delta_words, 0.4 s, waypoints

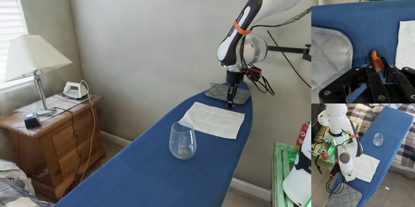R 355 423 885, 0 100 0, -47 0 -88, 17. Camera 429, -1 43 91, 100 1 0

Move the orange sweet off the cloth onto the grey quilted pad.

R tipaway 0 open 12
